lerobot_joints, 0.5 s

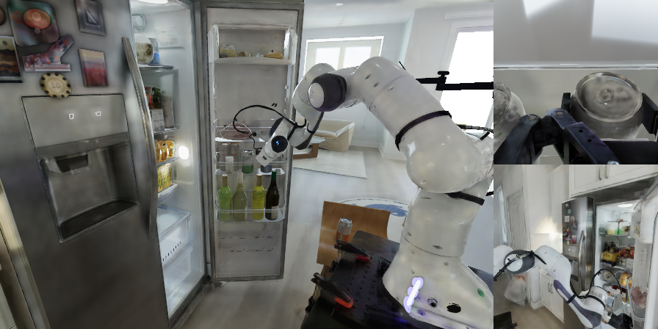R joints -20 52 -17 -79 -132 162 -29, 725 -473 995, 60 -71 -38, -77 -64 -1, 66. Camera 73 629 1342, 55 -78 -30, -81 -58 2
{"j1.pos": -19.7, "j2.pos": 51.5, "j3.pos": -16.6, "j4.pos": -78.9, "j5.pos": -131.9, "j6.pos": 162.0, "j7.pos": -28.8, "grip.pos": 76}

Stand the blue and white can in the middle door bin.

{"j1.pos": -19.8, "j2.pos": 51.6, "j3.pos": -16.5, "j4.pos": -78.8, "j5.pos": -131.9, "j6.pos": 162.0, "j7.pos": -28.9, "grip.pos": 91}
